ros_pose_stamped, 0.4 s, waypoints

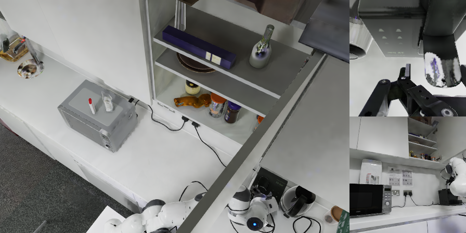R 652 -527 313, 77 4 -64, -5 100 0, 72. Camera -42 -391 1862, 45 29 -85, 56 -83 1
pose: {position: {x: 0.6518, y: -0.5266, z: 0.3128}, orientation: {x: -0.021, y: 0.905, z: 0.012, w: 0.425}}
gripper: {position: 0.0718}

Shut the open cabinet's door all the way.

pose: {position: {x: 0.5282, y: -0.5052, z: 0.3911}, orientation: {x: -0.065, y: 0.775, z: 0.102, w: 0.620}}
gripper: {position: 0.0720}
